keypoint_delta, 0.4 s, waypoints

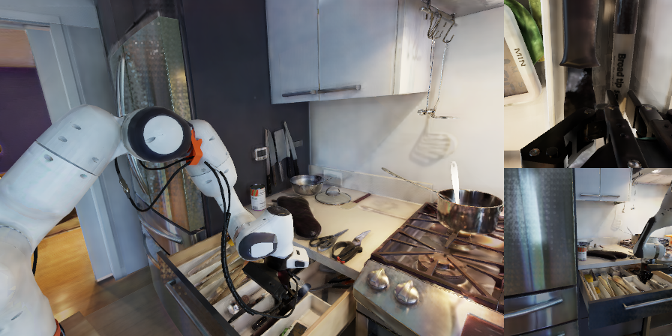R 38 640 677, -4 100 6, -65 -7 76, 14. Camera 506, -2 25 97, 100 8 0

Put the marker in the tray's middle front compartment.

R499500500509501488490499510
